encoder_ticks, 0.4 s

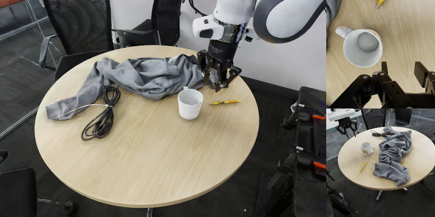R joints 11 7 -4 -140 -3 151 -62, 501 51 192, 6 -3 -100, -94 34 -7, 46. Camera 410 588 604, 31 -63 -71, -90 -44 0
2168,2129,1999,459,2011,3761,1344,46

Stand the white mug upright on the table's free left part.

2151,2213,2006,488,2021,3840,1241,46
